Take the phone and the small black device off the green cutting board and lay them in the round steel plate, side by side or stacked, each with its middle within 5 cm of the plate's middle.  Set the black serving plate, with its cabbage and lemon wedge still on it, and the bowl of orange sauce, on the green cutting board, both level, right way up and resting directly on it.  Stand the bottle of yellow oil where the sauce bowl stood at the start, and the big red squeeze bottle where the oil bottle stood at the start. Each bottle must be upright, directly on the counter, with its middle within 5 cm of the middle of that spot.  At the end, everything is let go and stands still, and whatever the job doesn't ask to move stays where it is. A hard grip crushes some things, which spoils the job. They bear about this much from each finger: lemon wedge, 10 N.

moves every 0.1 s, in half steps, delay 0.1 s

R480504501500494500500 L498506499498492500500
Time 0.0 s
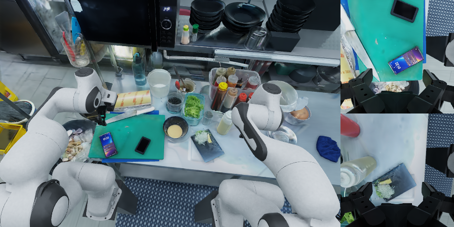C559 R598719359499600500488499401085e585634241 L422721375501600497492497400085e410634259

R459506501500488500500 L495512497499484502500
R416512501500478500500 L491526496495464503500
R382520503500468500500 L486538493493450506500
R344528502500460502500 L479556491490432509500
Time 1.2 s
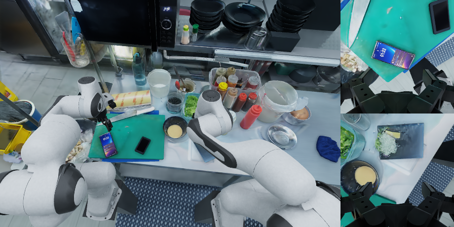C559 R541728359502600503541502409085e589629253 L414738371499599486577492437085e420630269

R313578515491450504500 L479582491485406508500
R314586515490450502500 L481582488485406508500
R318590514492450502500 L481582488485406508500
R321596516494450499500 L483582488485406508500
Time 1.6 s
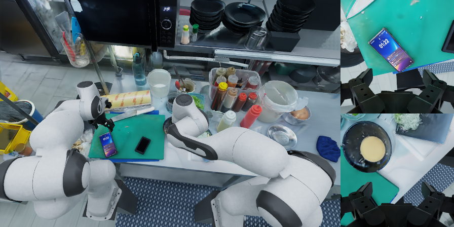C559 R515737359500600503562502422085e582626271 L410748369502598481598494481085e423628277

R323602515494450499500 L487582487485406508500
R323606515494452499500 L491582488487416505500
R323608515494454499500 L492582485487424505500
R335610514494458499500 L496596482490450502500
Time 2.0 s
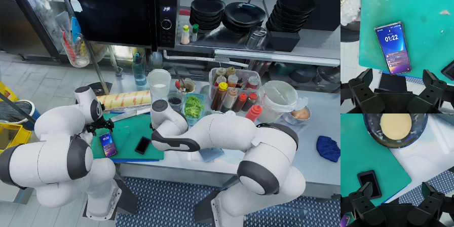C559 R491749360500600502581501441085e572629293 L408758368507597478597498526085e422626287

R347614513494462501500 L499610478494470499500
R378614512496476501500 L505604476495486497500
R403614515496488501500 L509594475495492497500
R434598516 L510564483495494497500
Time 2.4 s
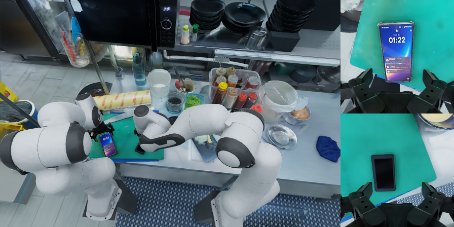C559 R471764360500600500590500457085e560639312 L407770365510597478592500540085e419626297

R454580515 L508538490496496499500
R472552513 L507520496
R482528510 L503512497
R488512509 L502510500
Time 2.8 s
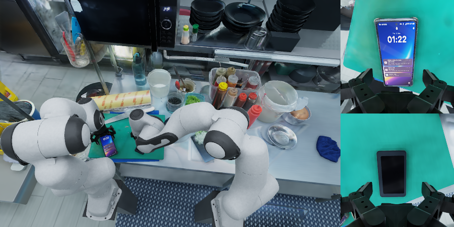C559 R465775361500600498591499458085e554646320 L408775364510597477591500541085e417626302

R492506508 L502510500
R493508506 L501510498
R495508503 L501510498
R497510503 L502508500
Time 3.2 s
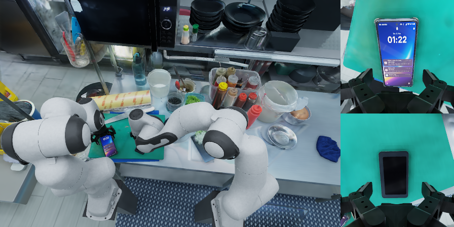C559 R464775362500600499591500458085e553647320 L408775364510597477591501541085e417626303

R496508501 L502506500
R497508503
R497506503
R499502502
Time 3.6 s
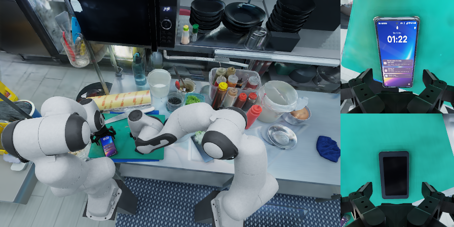C559 R464776362500600500591500458085e553647320 L408777363511596476591501542085e417626304

L501496504
L501496504
L500496502
hold
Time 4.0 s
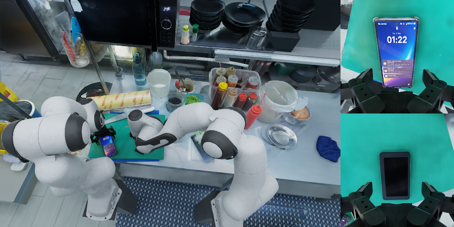C559 R464776362500600499591500458085e552648321 L408777364511597476591500542085e417626304

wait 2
R499502502500496500500 L498502500
R494506508 L493506504502500500500
R494518508 L493516504
R495528505 L495526503
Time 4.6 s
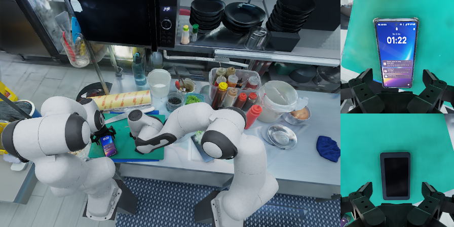C559 R464776363500600500591500458085e552648321 L408777364510597477591500542085e417626305

R497538505 L496536499
R497544503 L495544497
R497542503 L495546495
R495538503 L495546495
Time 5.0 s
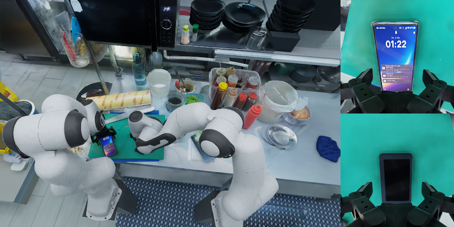C559 R464781363500600500591500459085e551650323 L408780365511597478590500543085e415626308

R495532503 L495540495
R497526503 L493534497
R497518503 L491524498
R497510503 L490514500
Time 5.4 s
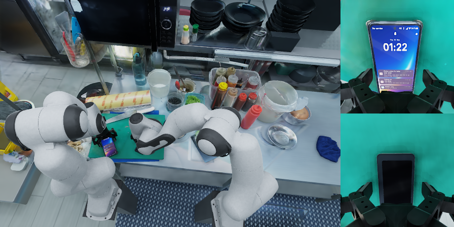C559 R464785363500600499591500459085e549653324 L408785364512597477590499543085e413628314

R497504503 L490508502
R497502503 L490506502
R497502503 L490504500
L490506500
